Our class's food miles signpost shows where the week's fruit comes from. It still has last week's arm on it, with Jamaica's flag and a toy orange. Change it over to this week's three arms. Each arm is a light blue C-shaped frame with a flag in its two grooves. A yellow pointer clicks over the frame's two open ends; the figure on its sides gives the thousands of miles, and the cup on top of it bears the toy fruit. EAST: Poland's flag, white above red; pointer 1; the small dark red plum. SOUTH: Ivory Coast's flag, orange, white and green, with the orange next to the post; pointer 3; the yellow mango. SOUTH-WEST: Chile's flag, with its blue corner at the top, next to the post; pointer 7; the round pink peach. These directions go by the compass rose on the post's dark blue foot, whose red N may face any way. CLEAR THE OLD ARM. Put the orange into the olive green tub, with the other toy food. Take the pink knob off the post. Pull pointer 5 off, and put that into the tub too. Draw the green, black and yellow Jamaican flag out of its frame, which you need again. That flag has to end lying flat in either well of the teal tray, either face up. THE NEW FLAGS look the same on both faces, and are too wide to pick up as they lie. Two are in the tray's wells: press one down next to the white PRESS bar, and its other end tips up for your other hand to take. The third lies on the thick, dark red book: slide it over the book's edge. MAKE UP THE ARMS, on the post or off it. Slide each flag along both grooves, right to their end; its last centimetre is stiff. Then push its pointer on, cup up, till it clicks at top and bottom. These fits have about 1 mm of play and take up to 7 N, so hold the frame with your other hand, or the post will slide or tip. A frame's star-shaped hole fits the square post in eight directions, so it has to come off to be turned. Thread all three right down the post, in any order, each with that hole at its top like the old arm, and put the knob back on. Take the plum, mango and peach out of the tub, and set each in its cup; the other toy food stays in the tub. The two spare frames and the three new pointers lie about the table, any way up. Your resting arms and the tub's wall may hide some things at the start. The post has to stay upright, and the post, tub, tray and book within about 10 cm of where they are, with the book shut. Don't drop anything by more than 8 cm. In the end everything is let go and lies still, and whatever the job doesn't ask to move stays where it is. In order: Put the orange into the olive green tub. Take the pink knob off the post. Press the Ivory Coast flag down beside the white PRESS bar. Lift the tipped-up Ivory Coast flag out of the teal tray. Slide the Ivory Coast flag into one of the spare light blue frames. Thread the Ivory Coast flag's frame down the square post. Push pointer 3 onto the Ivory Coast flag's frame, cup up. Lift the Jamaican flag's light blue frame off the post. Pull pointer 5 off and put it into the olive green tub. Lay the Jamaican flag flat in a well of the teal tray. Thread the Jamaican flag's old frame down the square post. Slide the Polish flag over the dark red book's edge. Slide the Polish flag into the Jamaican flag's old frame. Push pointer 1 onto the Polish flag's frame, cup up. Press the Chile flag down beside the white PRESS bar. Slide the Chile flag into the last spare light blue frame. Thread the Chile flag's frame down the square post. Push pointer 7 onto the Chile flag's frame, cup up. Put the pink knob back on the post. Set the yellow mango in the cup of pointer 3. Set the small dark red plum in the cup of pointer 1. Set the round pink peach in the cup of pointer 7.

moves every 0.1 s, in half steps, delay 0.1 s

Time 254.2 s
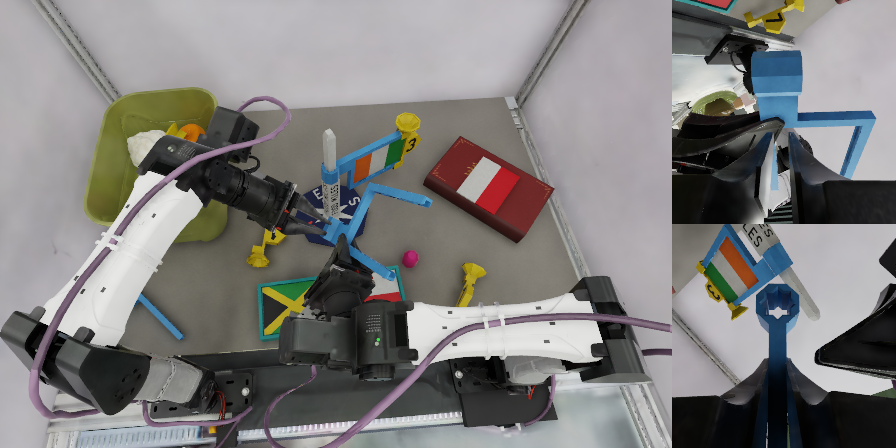C563 R502639309482542589420441511014 L495632316570571499546455577014

L498500496
L498500496
L498498498
L498496498
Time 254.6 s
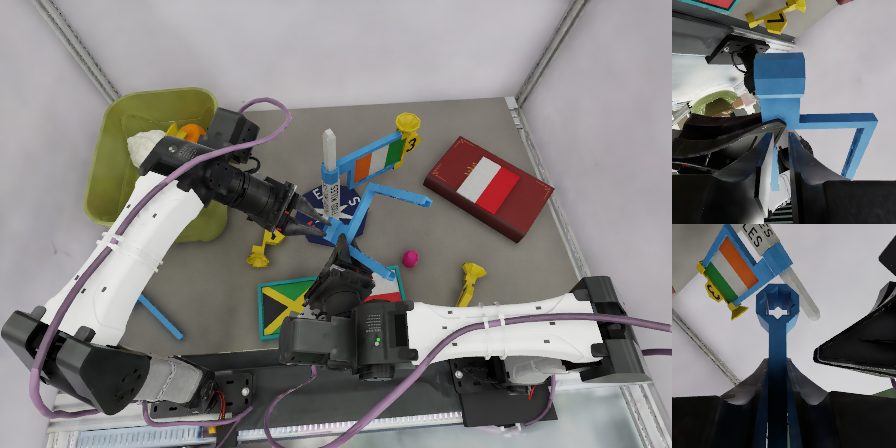C563 R502639309482542589420441511014 L495632316570571499546456577014

L498496498
L498496498500500500540
L498496498500500500540
L498496498500500500531
L498496498
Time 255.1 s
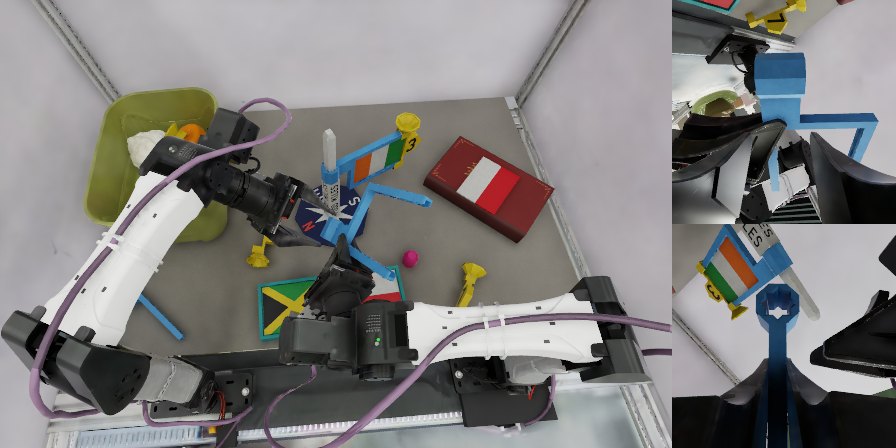C563 R502639309482542589420441511014 L495632316570571499546456577054

hold
hold
hold
hold
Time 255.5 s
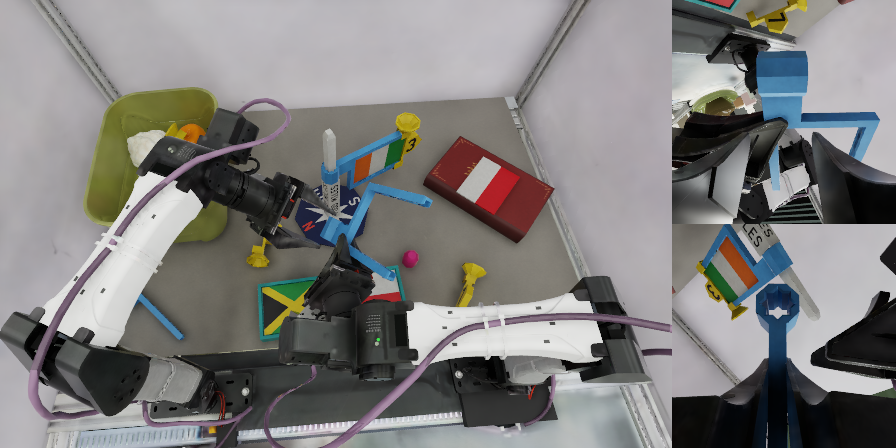C563 R502639309482542589420441511014 L495632316570571499546456577055

L508506503
L516514503
L524522504
L530530506
L529532510500498500500
L527530514
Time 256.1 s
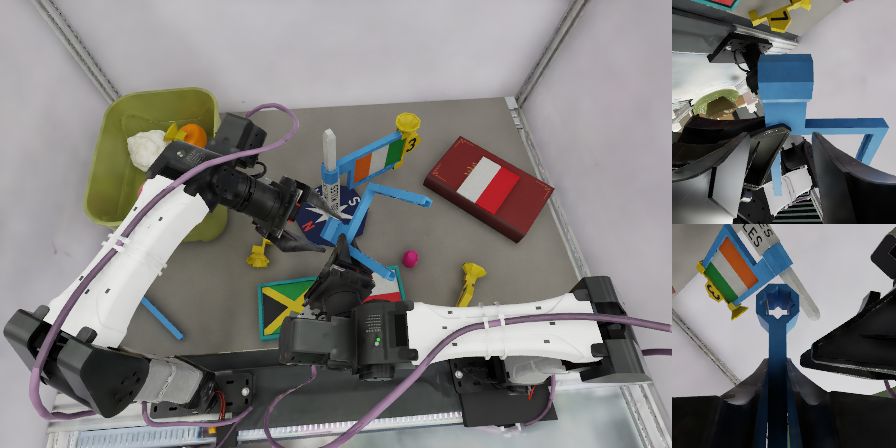C563 R502639309482542589420441511014 L498635315570571497547457577055

L523526514
L521526514
L519526513
L521526514
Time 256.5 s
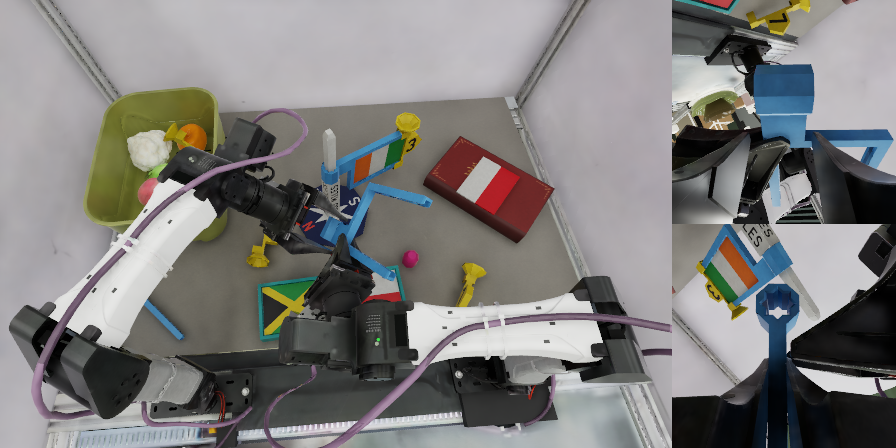C563 R502639309482542589420441511014 L500636315570571498547456577055

L519526513
L517524511
L515522509
L513520509
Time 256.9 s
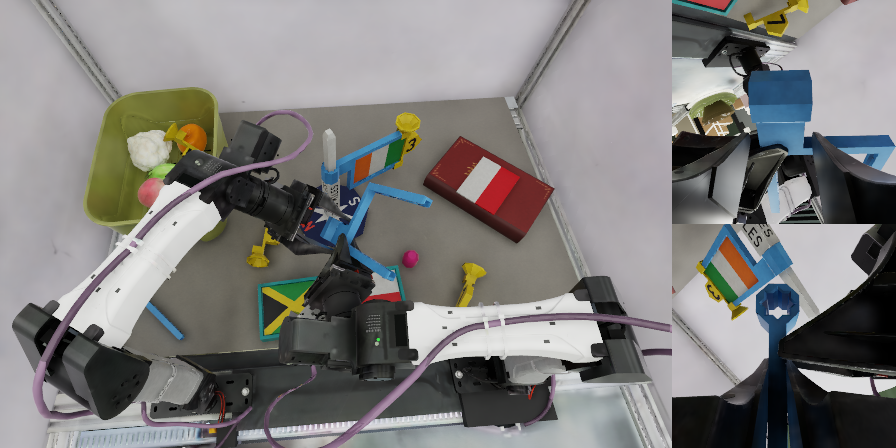C563 R502639309482542589420441511014 L502638315571571498546456577055

L514516507
L510516507
L509516509
L507516509
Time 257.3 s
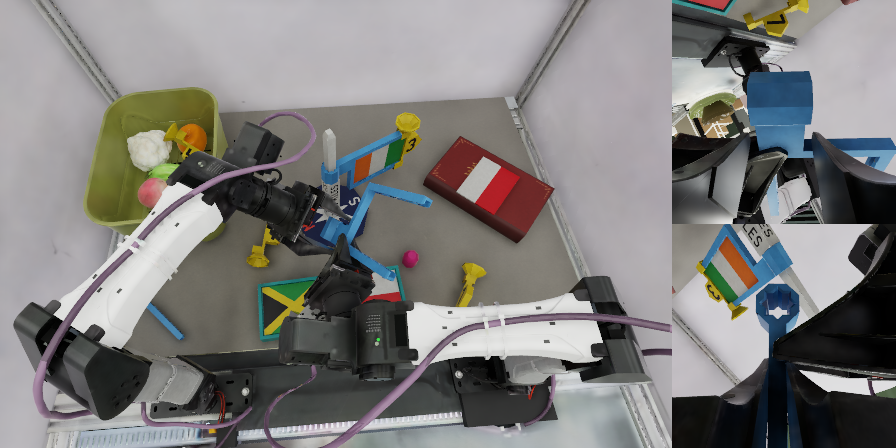C563 R502639309482542589420441511014 L503638315570571498546456577055

L507516509
L507516509
L506514506
L506512506
